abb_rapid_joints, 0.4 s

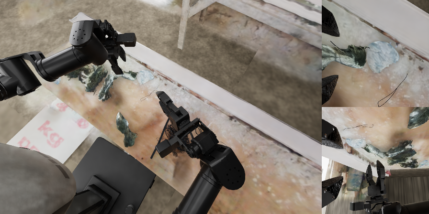R joints -13 -33 -4 -86 38 -69 42, 461 -154 197, 41 85 -34, 15 31 94, 55. L joints -54 12 -48 -71 -51 66 -94, 562 123 94, 10 -13 -99, -90 -43 -4, 75. Camera 247 -292 755, 31 19 -93, 50 -87 -1
T_ROB_R: MoveAbsJ [-12.9,-32.9,-4.5,-86.2,37.7,-69.4,42.0], vmax, fine, tool0;
T_ROB_R: g_MoveTo 55.1;
T_ROB_L: MoveAbsJ [-53.9,12.0,-48.2,-71.0,-50.5,66.0,-94.0], vmax, fine, tool0;
T_ROB_L: g_MoveTo 75.5;

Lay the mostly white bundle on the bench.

T_ROB_R: g_MoveTo 55.8;
T_ROB_L: MoveAbsJ [-52.0,9.1,-45.8,-65.1,-47.7,61.6,-86.5], vmax, fine, tool0;
T_ROB_L: g_MoveTo 76.4;
